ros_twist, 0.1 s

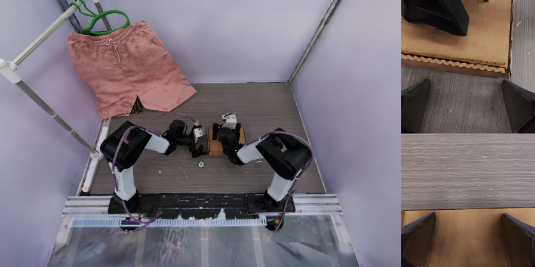R 365 -125 49, 94 0 -35, 0 -100 0, 78. L 292 -18 22, 15 -90 -42, -99 -17 1, 88. Camera -116 -7 855, 49 1 -87, -1 -100 -1

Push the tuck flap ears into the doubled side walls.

right_twist: {linear: {x: 0.016, y: 0.000, z: 0.005}, angular: {x: 0.01, y: -0.05, z: -0.02}}
right_gripper: {position: 0.078}
left_twist: {linear: {x: -0.012, y: -0.039, z: 0.002}, angular: {x: 0.00, y: -0.01, z: -0.03}}
left_gripper: {position: 0.088}
